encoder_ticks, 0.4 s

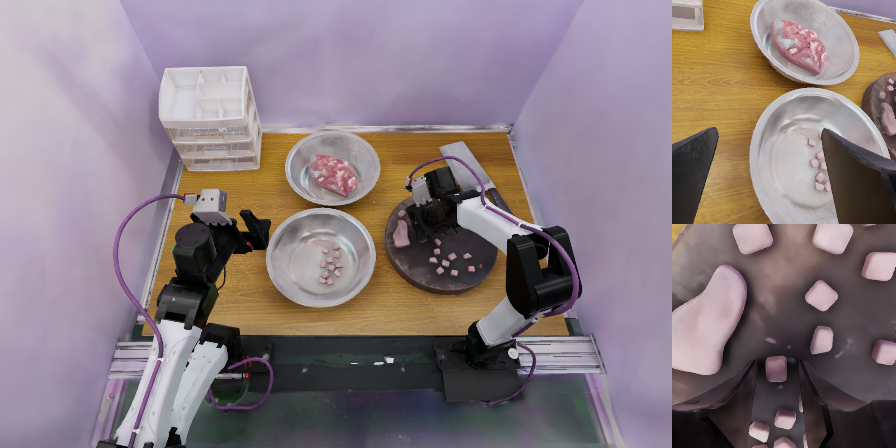R joints 16 93 57 -30 -4 -11, 320 -206 55, 36 19 -91, 46 -89 0, 34. L joints -11 30 36 -19 4 -17, 250 236 247, 94 -25 -25, -17 -94 30, 86. Camera -169 45 965, 50 -1 -87, -1 -100 0
2225,3107,2697,1705,2000,1922,34,1923,2392,2455,1827,2096,1853,86

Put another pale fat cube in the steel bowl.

2223,3106,2702,1696,1994,1923,0,1923,2392,2455,1827,2096,1853,86
